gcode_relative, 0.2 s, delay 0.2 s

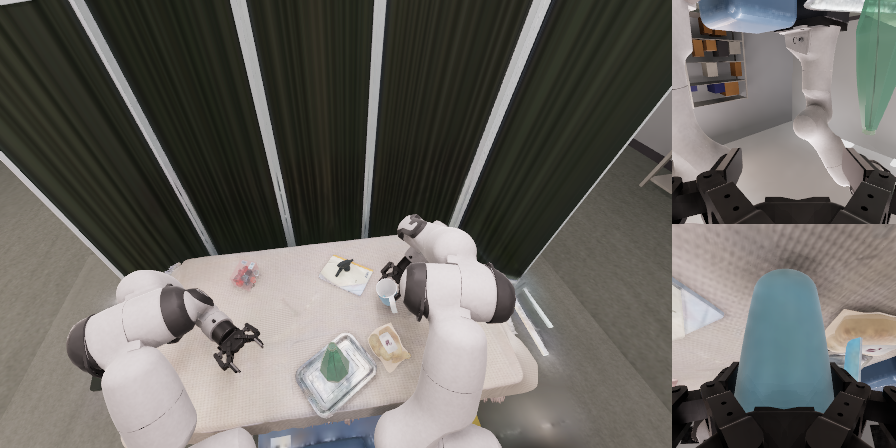R 503 -281 111, -34 66 -67, -89 -45 1, 73. L 283 205 189, -69 -71 12, 72 -70 0, 85. Camera -50 -62 1107, 68 -4 -73, -10 -99 -4

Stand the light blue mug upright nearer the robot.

T1 G91 G1 X-3.8 Y-0.2 Z0.9 A6.4 B3.2 C0.1 S33.4
T2 G91 G1 X0.0 Y0.0 Z0.0 A0.0 B0.0 C0.0 S85.0
